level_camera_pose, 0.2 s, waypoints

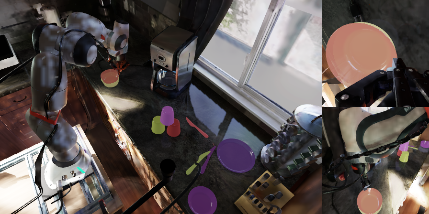R -280 833 1023, -20 98 -5, 95 21 22, 2. Camera 915, 0 76 65, 100 0 0
R430708506480598495595521522002

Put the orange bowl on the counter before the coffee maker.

R430696505479598494595522522000
